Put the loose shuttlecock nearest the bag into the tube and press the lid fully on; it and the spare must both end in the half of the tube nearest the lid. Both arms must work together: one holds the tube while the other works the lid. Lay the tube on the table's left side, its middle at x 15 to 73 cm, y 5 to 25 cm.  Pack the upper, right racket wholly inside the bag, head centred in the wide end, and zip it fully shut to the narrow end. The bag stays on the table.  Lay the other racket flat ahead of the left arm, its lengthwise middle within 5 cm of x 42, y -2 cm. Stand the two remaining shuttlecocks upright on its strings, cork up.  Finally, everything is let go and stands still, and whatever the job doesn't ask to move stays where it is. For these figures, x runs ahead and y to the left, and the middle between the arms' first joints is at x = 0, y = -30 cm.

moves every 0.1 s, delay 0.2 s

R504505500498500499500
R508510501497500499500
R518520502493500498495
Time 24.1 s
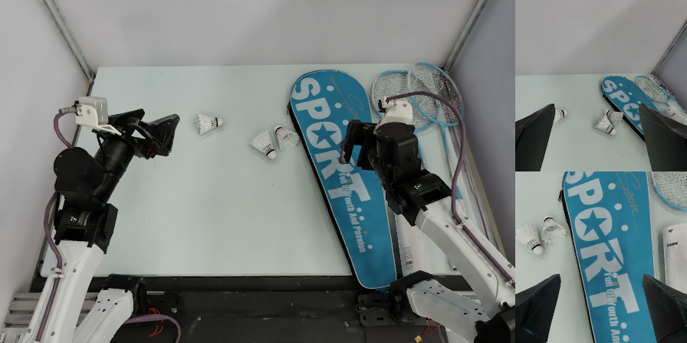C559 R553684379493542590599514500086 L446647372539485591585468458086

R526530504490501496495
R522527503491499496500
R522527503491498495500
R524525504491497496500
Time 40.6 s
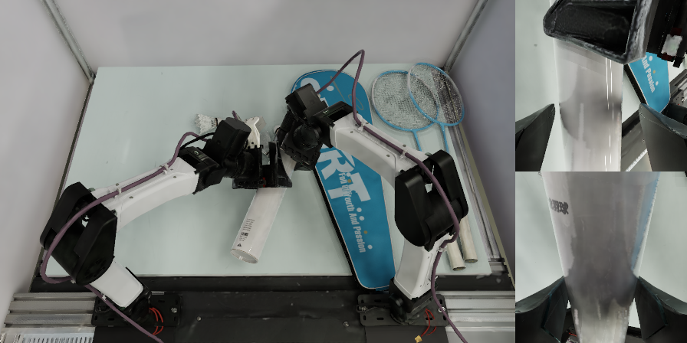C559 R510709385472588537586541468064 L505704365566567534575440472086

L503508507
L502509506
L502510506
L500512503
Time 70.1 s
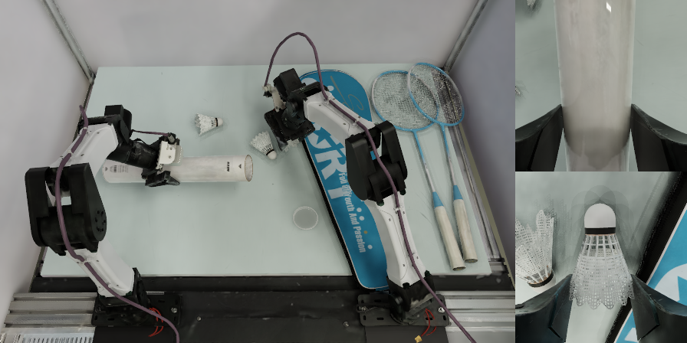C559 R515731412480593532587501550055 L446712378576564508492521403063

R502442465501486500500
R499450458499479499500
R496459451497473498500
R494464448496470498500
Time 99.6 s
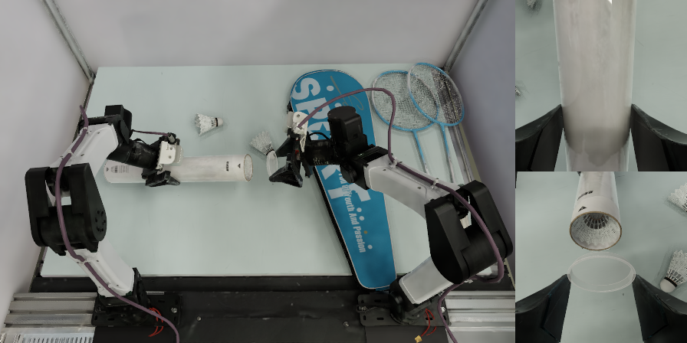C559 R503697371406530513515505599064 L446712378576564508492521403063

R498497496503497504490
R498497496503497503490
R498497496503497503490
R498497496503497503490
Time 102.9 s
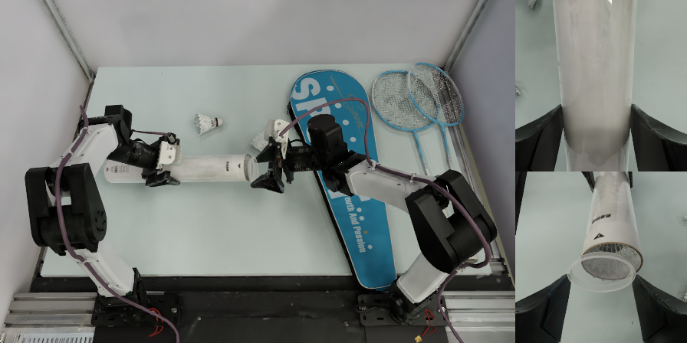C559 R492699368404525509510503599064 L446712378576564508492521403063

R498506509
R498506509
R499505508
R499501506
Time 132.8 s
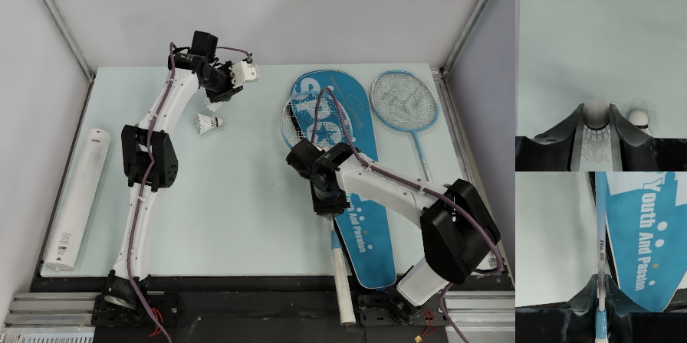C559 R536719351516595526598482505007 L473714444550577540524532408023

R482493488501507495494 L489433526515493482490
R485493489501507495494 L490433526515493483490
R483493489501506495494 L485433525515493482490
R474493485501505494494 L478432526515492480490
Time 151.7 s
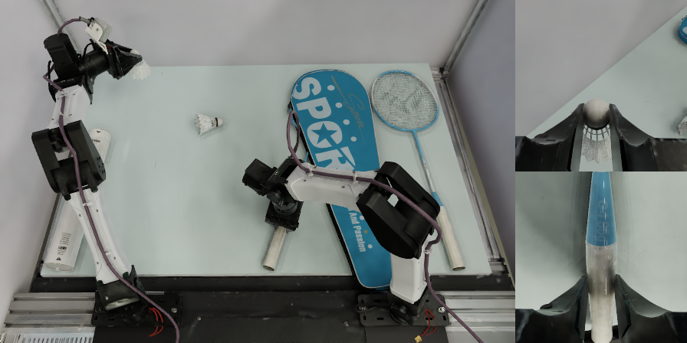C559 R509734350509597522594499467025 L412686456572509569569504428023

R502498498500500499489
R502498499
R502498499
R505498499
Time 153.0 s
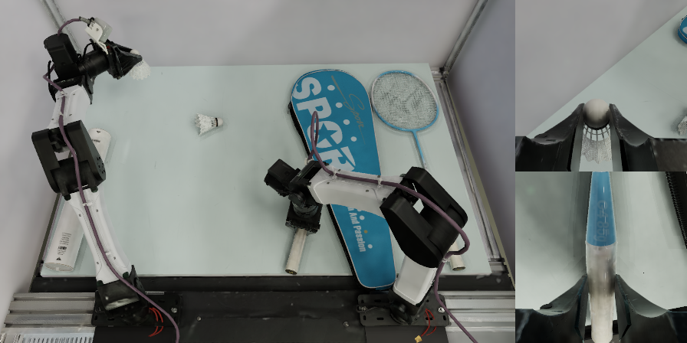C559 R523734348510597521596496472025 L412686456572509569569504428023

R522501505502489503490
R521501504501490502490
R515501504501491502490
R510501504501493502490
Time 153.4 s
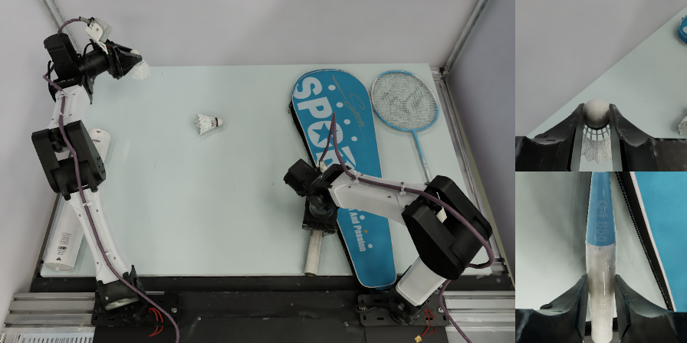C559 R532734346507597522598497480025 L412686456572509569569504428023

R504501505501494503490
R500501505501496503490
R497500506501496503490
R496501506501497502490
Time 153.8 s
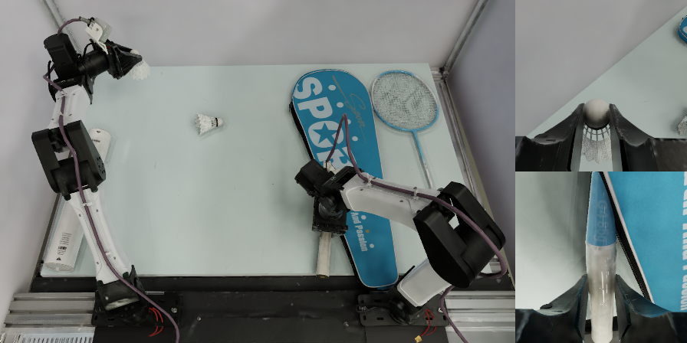C559 R536734346506597522599497484025 L412686456572509569569504428023

R496501506501497502515
R496501506501498502515
R496501506501498502514
R497501505
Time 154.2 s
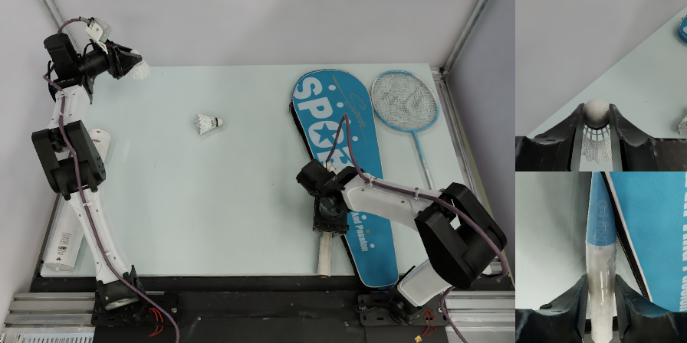C559 R536734346506597522599498486032 L412686456572509569569504428023

R498501503
hold
hold
hold
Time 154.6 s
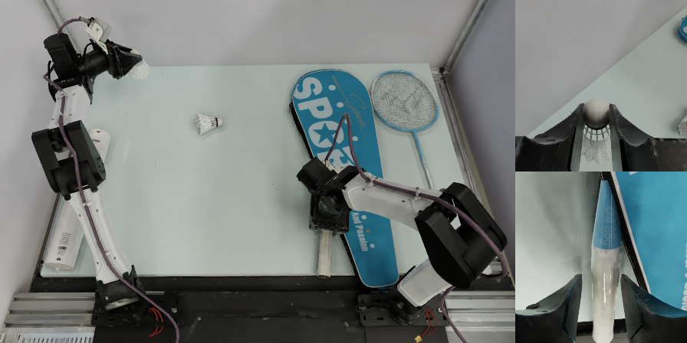C559 R536734347503597523599500487040 L412686456572509569569504428023

hold
R502496498
R503490496
R505479493
R507469490
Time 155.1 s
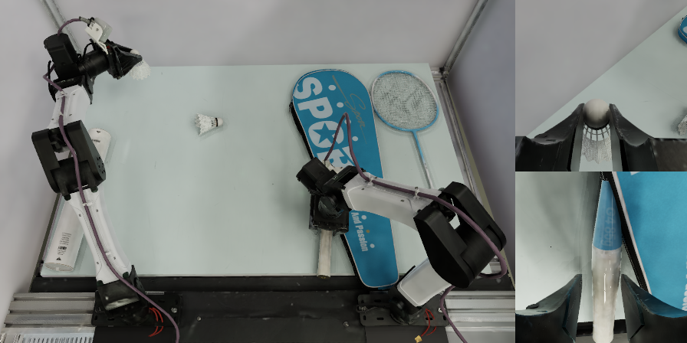C559 R536734347503597523599499487040 L412686456572509569569504428023

R501465498
R495467504
R496480503
R501491498497501498500
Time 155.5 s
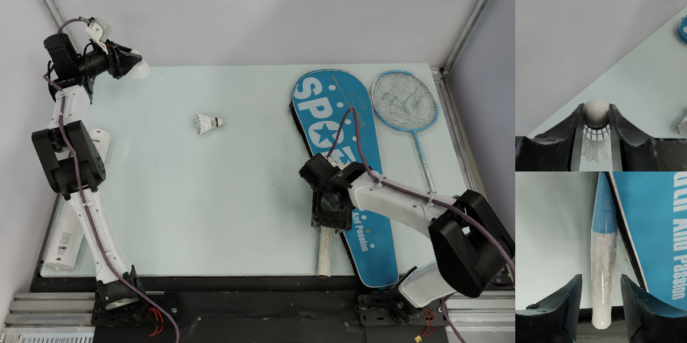C559 R536727347502597525599501487040 L412686456572509569569504428023

R505499493496501497500
R505500493497501497500
R504499494498501498500
R503499496
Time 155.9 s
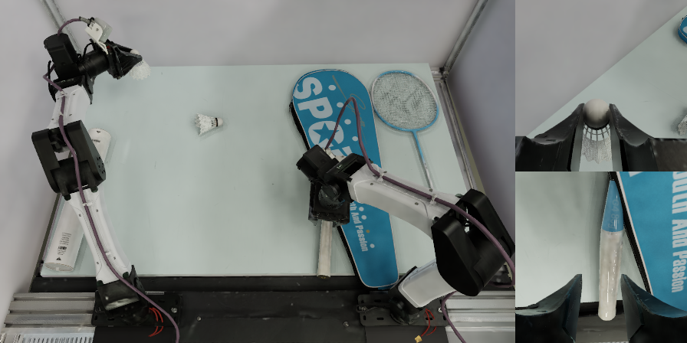C559 R534723348502597525599501487040 L412686456572509569569504428023

R503499497
R501498498
hold
hold
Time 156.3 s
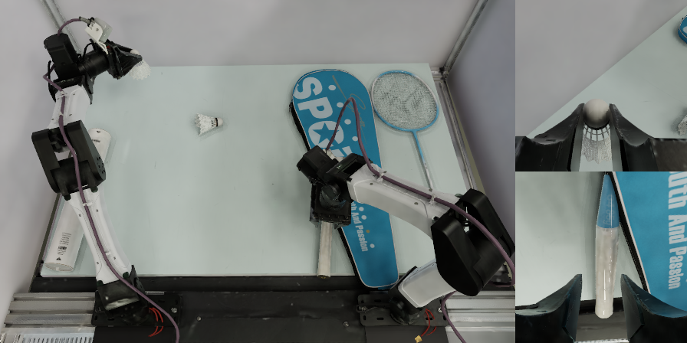C559 R535723347503597523599499487040 L412686456572509569569504428023

R499498502
R500499502
hold
hold
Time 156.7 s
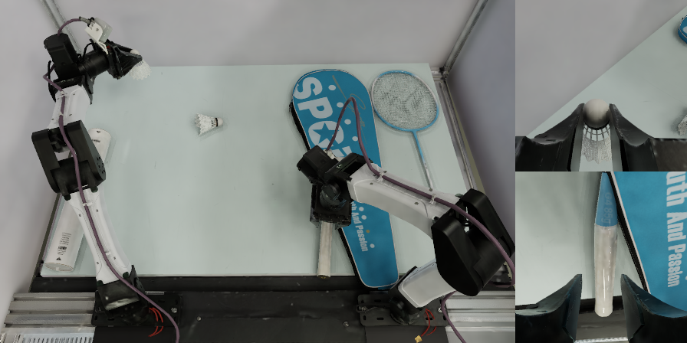C559 R535723347504597522599499487040 L412686456572509569569504428023

R506499504
R513498507500499501500
R525496513499498501500
R535494517498496501500
R533494514498494502500
R533494512498491502500
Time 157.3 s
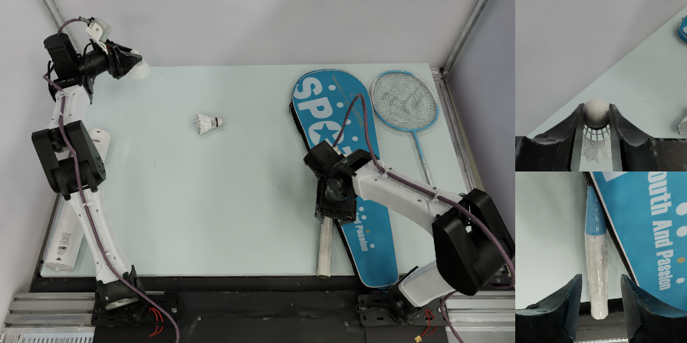C559 R540723350505597522599499483040 L412686456572509569569504428023

R533493512499489503500
R535493512499489503500
R538493513500489503506
R538494512501489503506
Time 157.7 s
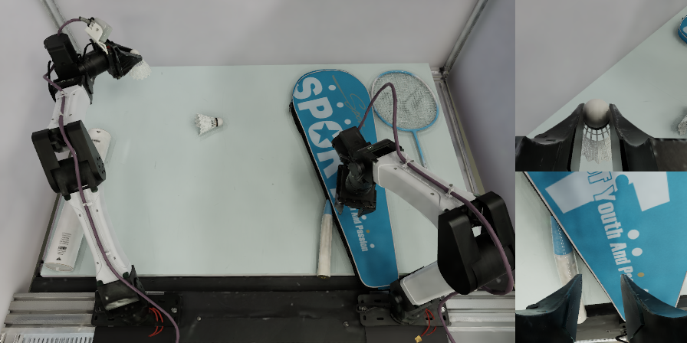C559 R552722355504598520599500483040 L412686456572509569569504428023

R537494511501488504505
R539495509502488504500
R539495509503488503500
R538496508504488503500
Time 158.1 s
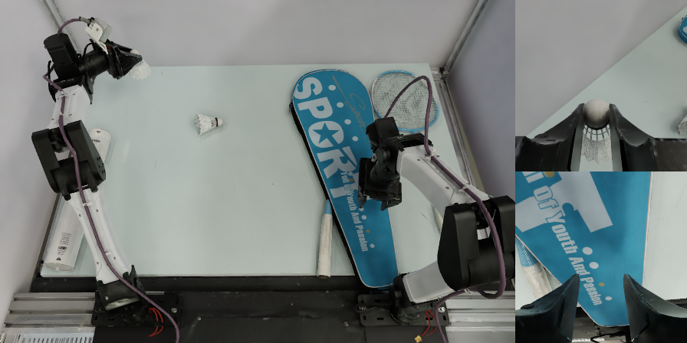C559 R566721359502598519599501486046 L412686456572509569569504428023

R539497507505488502500
R540497507506488502500
R540498507507488502500
R540499507509488501500
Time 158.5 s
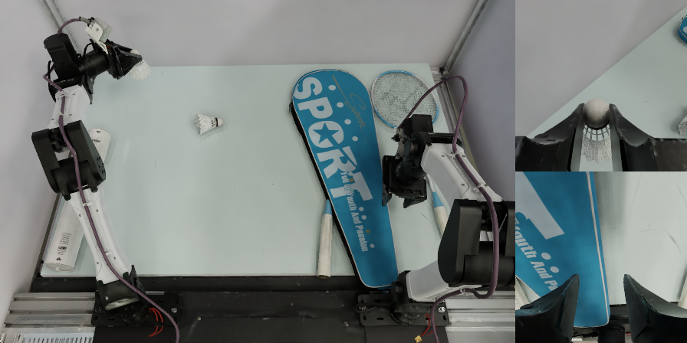C559 R579721360500598519599503489046 L412686456572509569569504428023

R541500506509488501500
R540501505510488500500
R537502502509488500500
R531503502509488499500
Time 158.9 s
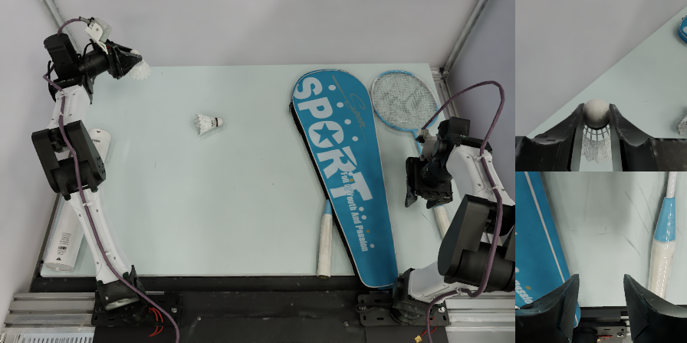C559 R593720359498598522600503492046 L412686456572509569569504428023

R525504501508489499500
R519505502507490500500
R514505502506491500500
R508506502505492501500
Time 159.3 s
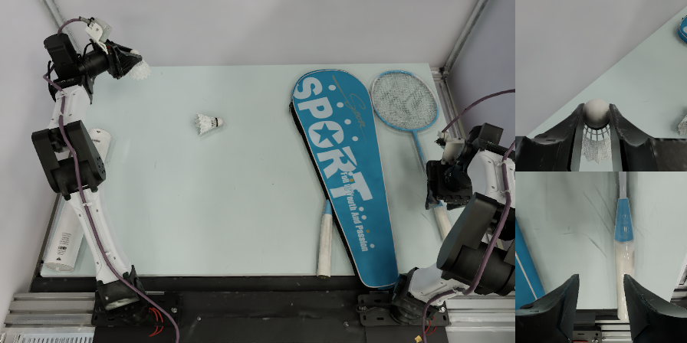C559 R604720357499596527600502496046 L412686456572509569569504428023

R505506501504493501500
R503507499504494501500
R503507498504494501500
R503508497504495501500
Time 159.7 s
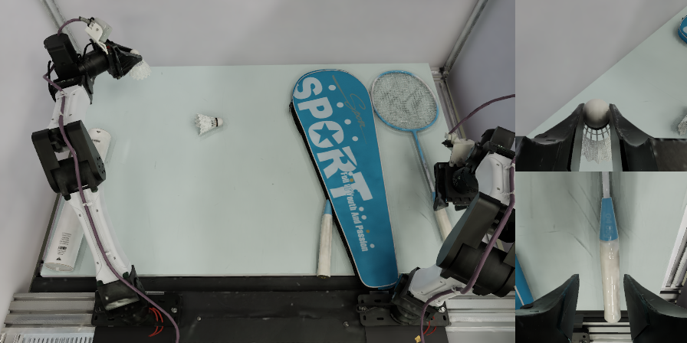C559 R608720357499596529600501499046 L412686456572509569569504428023

R503506497504495501500
R503505498505495501500
R500504501505495501500
R498503502505495501500
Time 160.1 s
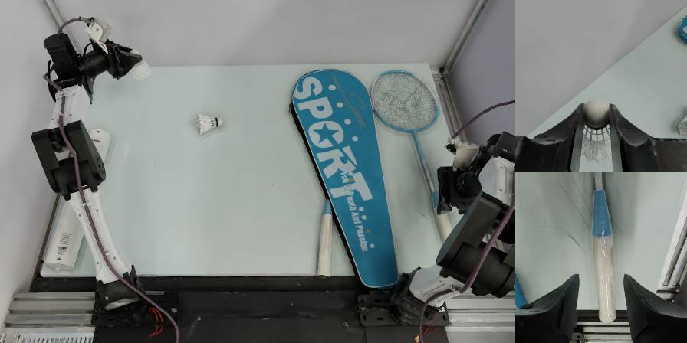C559 R611721354499596529600501500046 L412686456572509569569504428023

R496502504505496501500
R496502504505496501500
R496502504504496501500
R496502504504496501500
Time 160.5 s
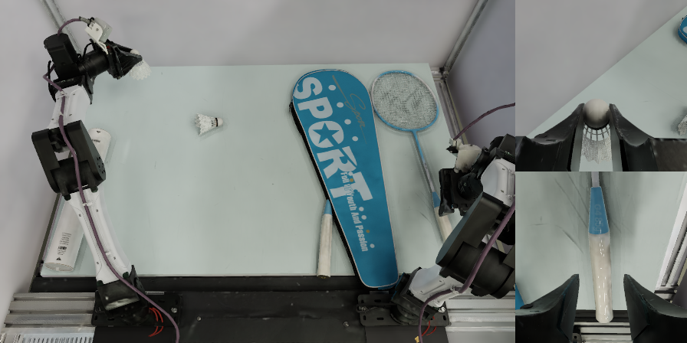C559 R611722354499596530600501501046 L412686456572509569569504428023

R497501503503497501500
R499500503503498501500
R500500502
hold
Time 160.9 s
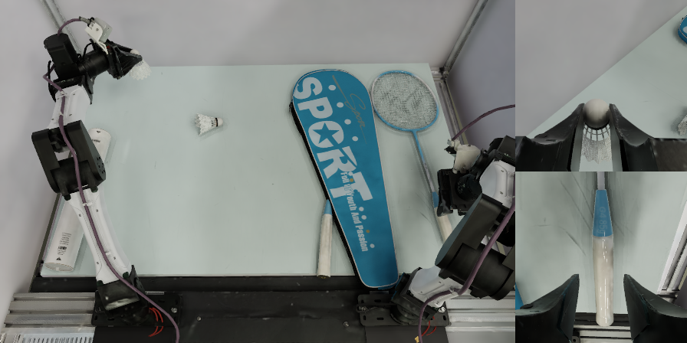C559 R610722354497595532600502504046 L412686456572509569569504428023

hold
hold
hold
R502504500
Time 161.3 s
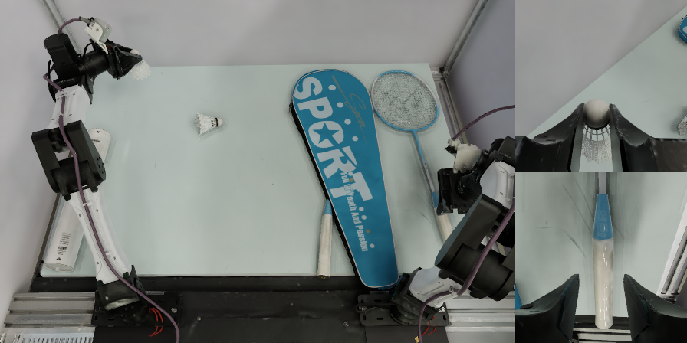C559 R610722355496594534600502505046 L412686456572509569569504428023

R503508502
R506517504
R508525505499499500500
R507530504
R505531502
R502523501
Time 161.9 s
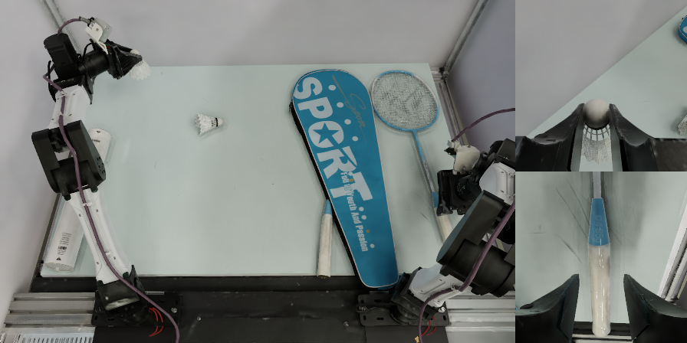C559 R612726355496594534600502504046 L412686456572509569569504428023

R500518499
R499511498
R497508496
R498504497
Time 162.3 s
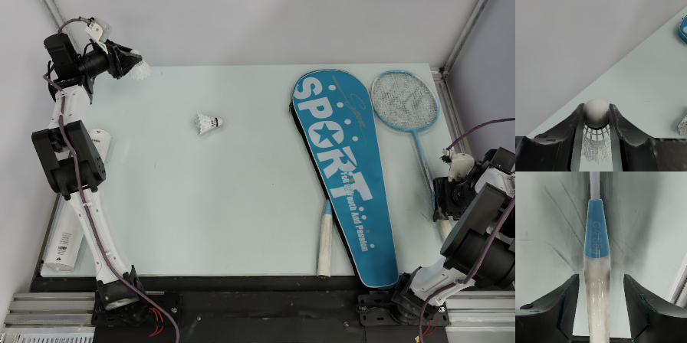C559 R612733355496594533600502505046 L412686456572509569569504428023

R499502499
hold
R501499502
R501499501500500500464
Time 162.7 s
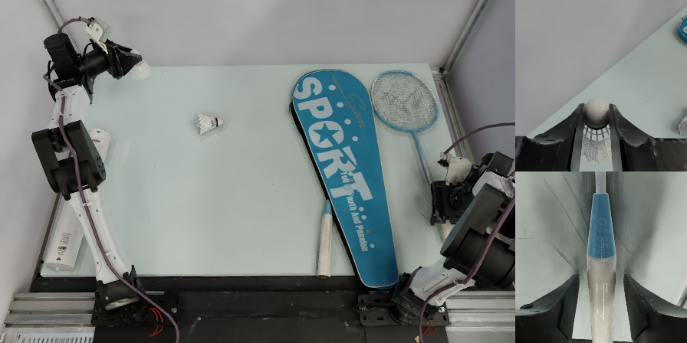C559 R611734353496594533600503505046 L412686456572509569569504428023

R501499501500500500464
R500499500500500500474
R501499500500500500486
R501499500500500500485
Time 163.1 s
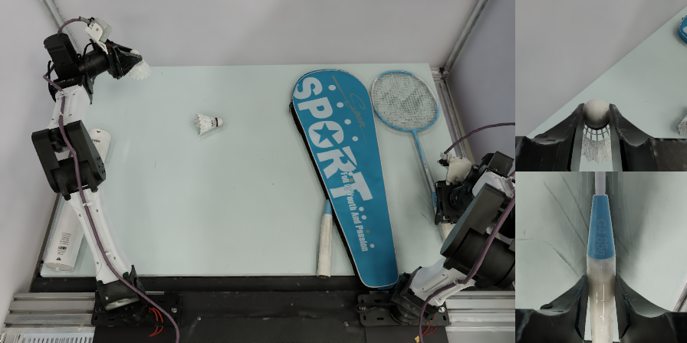C559 R611734354496594533600502505025 L412686456572509569569504428023

R501499500500500500485
hold
hold
hold
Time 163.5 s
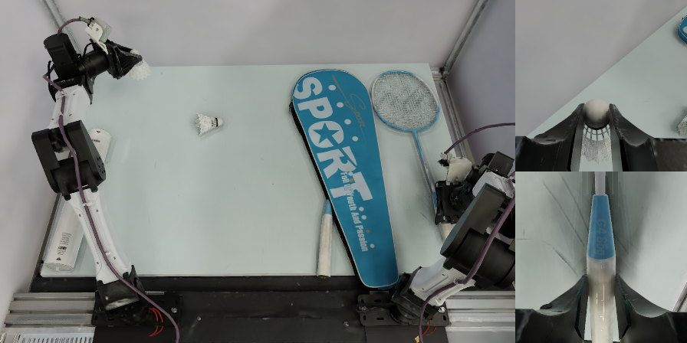C559 R611734354496594533600502505025 L412686456572509569569504428023

hold
R498495499
R496490498501500500490
R493480495503500500490
R490470494504499500490
R490464495505499500490
R490462497504499502490
R498467504503499502490
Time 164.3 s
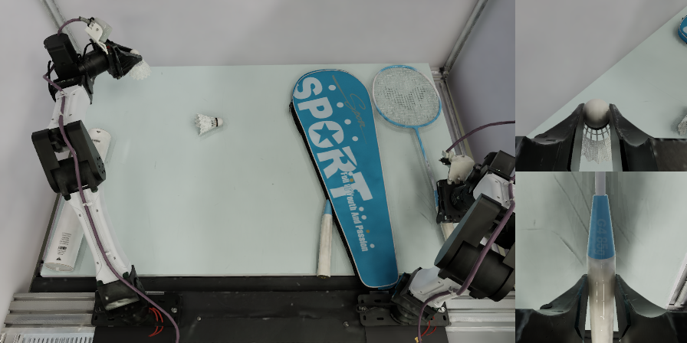C559 R610729352497593536600501505025 L412686456572509569569504428023

R504473509502499502490
R504485507
R501494504
R498501501499499503490
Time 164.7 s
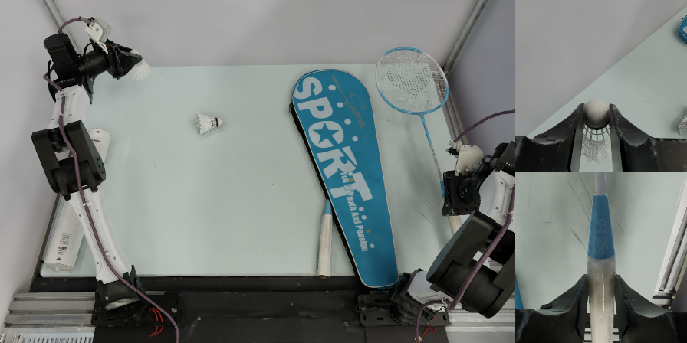C559 R610718354498592540600500506025 L412686456572509569569504428023

R498502500499499503490
R499501502
R500501503
R500501503
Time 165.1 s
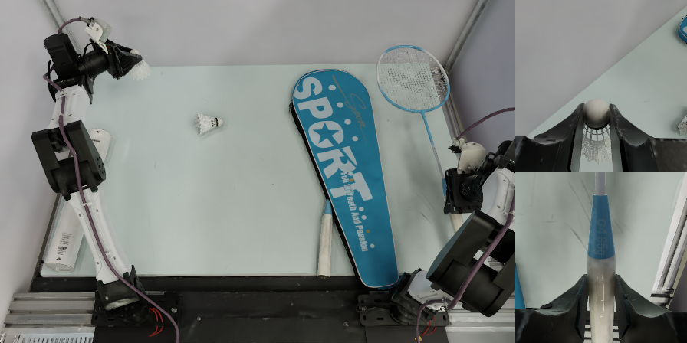C559 R610717353497592540600501506025 L412686456572509569569504428023

R500499503
R500499502
hold
hold
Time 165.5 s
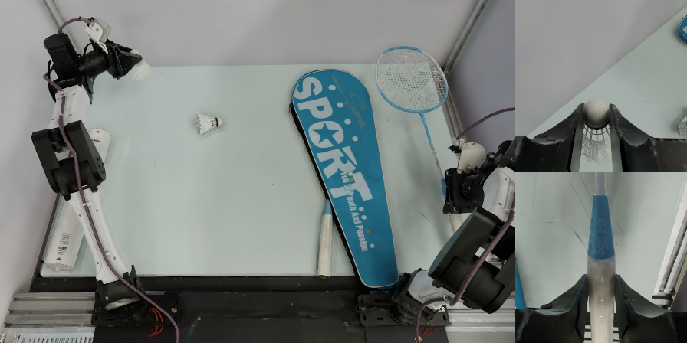C559 R610718354495592539600502507025 L412686456572509569569504428023

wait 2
R492500500
R484500500500499500490
R470500499500498500490
R458500497
R456501493499499500490
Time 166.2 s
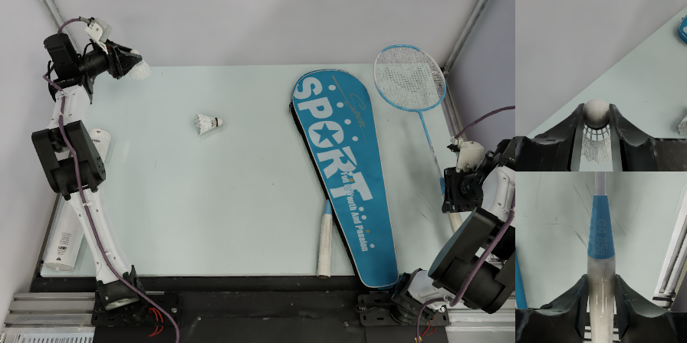C559 R608717355494591540600502509025 L412686456572509569569504428023

R457502492
R459504491497503499490
R457506491497503499490
R457506491497503499490
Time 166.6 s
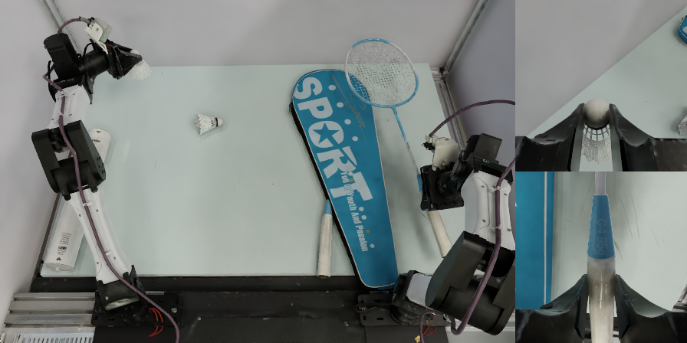C559 R594715356491590542599503516025 L412686456572509569569504428023

R459505493497504498490
R460505494498505498490
R475506494498507498490
R476506495498507497490
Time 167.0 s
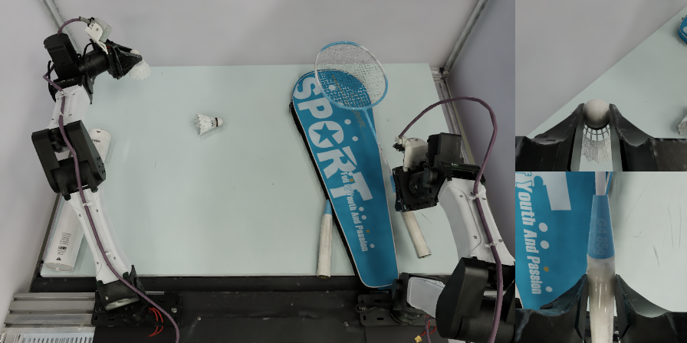C559 R578715355488591540597503523025 L412686456572509569569504428023

R474504497499507497490
R465504499500505497490
R474503500500505497490
R476502503501507497490
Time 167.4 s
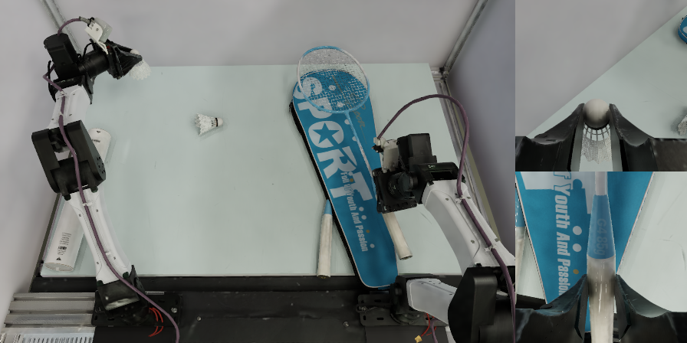C559 R567715354487592538597504524025 L412686456572509569569504428023

R474500507502507496490
R465498509504505496490
R471496511505505497490
R473496512506506498490
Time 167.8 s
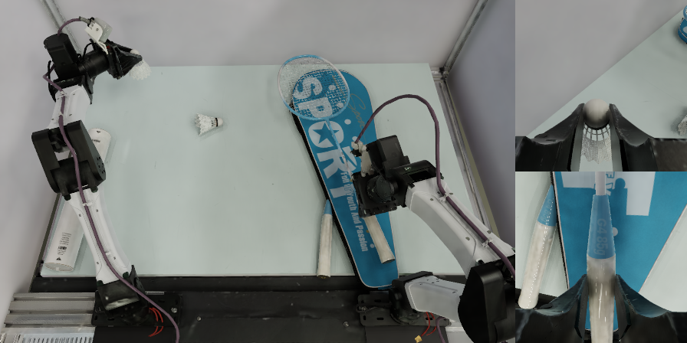C559 R556717352487593534596504527026 L412686456572509569569504428023

R471496512506507498490
R463495513506505498490
R468496512506504498490
R469496513507505498490
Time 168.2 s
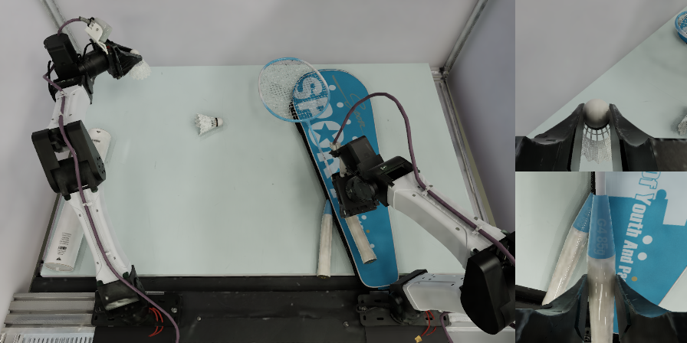C559 R545716351486593533596504529026 L412686456572509569569504428023

R469497512507506498490
R461497511507504498490
R469497511506504499490
R469497512507505499490
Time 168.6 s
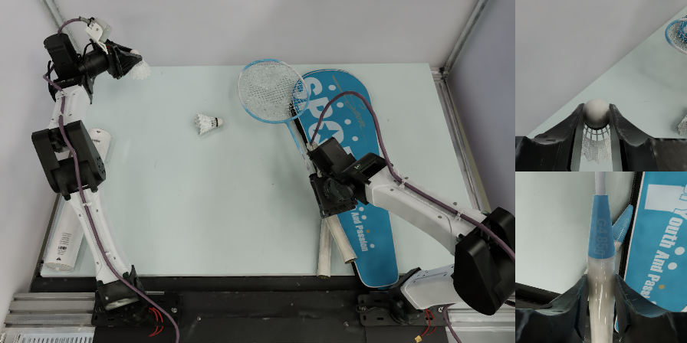C559 R533716351486593533595503532026 L412686456572509569569504428023

R468497512507505498490
R460497511507504498490
R470499508506503498490
R472499508506504498490
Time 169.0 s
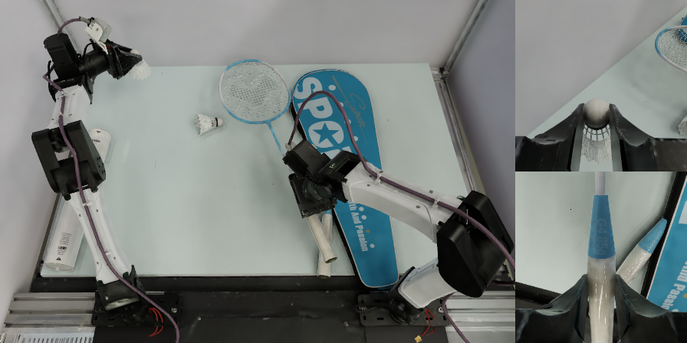C559 R521716351485593533594503534026 L412686456572509569569504428023

R471499509506504498490
R461498509506503498490
R457500506505502497490
R460501504505502496490
